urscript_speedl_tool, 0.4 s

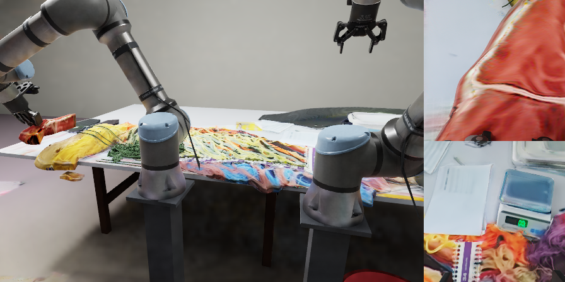R 488 7 1005, 14 89 44, 96 -2 -28, 88. L -734 310 1146, 20 87 46, 92 -1 -39, 32. Camera 425, 0 31 95, 100 0 0

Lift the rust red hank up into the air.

speedl(in_tool([0.000, 0.000, 0.000, 0.00, 0.00, 0.00]), a=5) # right
rq_move(0) # right
speedl(in_tool([0.003, 0.001, 0.002, 0.00, 0.00, 0.01]), a=5) # left
rq_move(255) # left
